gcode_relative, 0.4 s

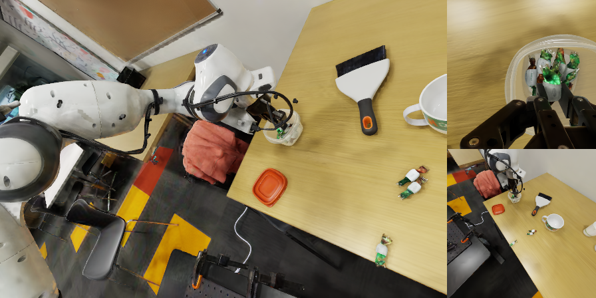R 646 -85 76, 1 2 -100, 45 89 2, 20. Camera 239 -514 631, 37 72 -59, 26 -69 -67

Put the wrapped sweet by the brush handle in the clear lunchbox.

G91 G1 X-0.9 Y0.3 Z-9.3 A0.1 B-0.2 C-0.2 S0.0
